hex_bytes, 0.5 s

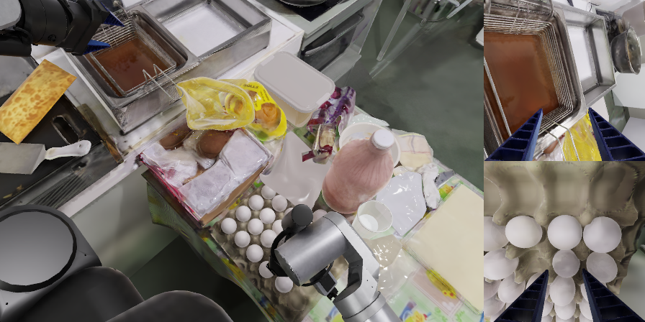R 103 767 157, -1 99 11, -73 7 -68, 48. L -308 483 612, 34 66 67, 70 -65 29, 64. Camera 821, 0 88 48, 100 0 0

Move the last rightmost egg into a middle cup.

95C7504AD8018028058B880080080080080080060E
